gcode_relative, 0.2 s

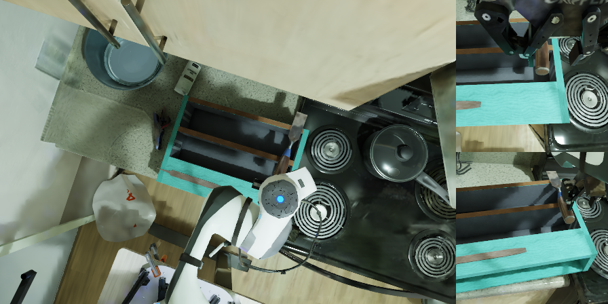R 584 -151 267, 3 -14 -99, 4 -99 15, 61. Camera 597 6 1172, 4 2 -100, 35 -94 0

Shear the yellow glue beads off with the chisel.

G91 G1 X-4.7 Y0.8 Z2.7 A-0.2 B-0.7 C-0.2 S61.5
